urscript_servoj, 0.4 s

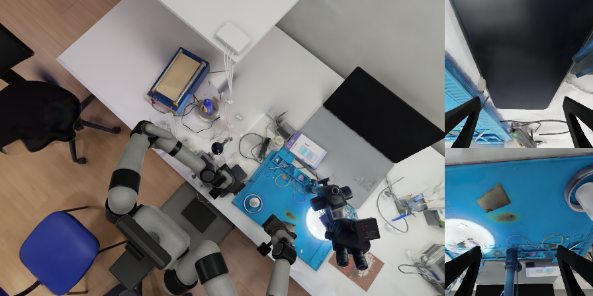R joints -38 110 -50 -137 -72 -37 -23, 319 -318 159, 32 0 -95, 0 100 0, 79. L joints -58 28 -91 -109 -65 -3 -64, 354 -36 37, 36 -4 -93, 10 100 0, 89. Camera 200 -108 1433, 16 14 -98, 67 -74 0
servoj([-0.6607, 1.9118, -0.8653, -2.3994, -1.2616, -0.6409, -0.4022]) # right
rq_move(31) # right
servoj([-1.0207, 0.4907, -1.5940, -1.9032, -1.1333, -0.0582, -1.1158]) # left
rq_move(2) # left

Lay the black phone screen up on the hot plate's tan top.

rq_move(29) # right
servoj([-0.9985, 0.4825, -1.6040, -1.8773, -1.1581, -0.0578, -1.0926]) # left
rq_move(1) # left
